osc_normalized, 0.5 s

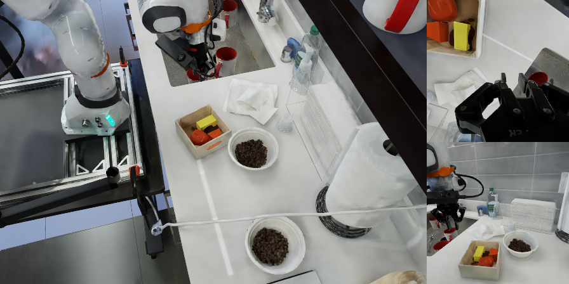R 316 -2 121, 4 2 -100, -47 88 0, 30. Camera 181 -791 942, 12 53 -84, 97 -22 0

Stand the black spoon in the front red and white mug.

[0.052, 0.806, -0.183, 0.046, -0.079, 0.244, 0.43]
